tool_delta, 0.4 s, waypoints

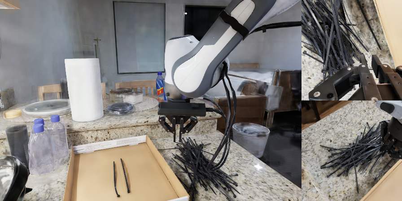R 91 294 592, 2 98 18, -99 0 13, 15. Camera 417, 0 25 97, 100 2 0

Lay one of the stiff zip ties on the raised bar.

R456411528505496524499
